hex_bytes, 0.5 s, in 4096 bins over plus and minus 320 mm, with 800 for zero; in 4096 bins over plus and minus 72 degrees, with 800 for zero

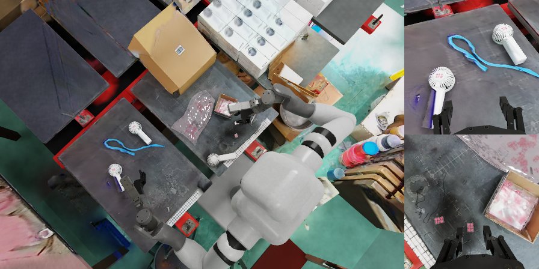R 166 1280 357, -46 88 -10, -20 0 98, 31. L -318 1250 75, -40 59 70, 86 -1 51, 72. Camera 1357, 0 98 21, 100 0 0

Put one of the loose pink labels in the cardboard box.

7D17F685B7FF8027FF970800800800800800800000
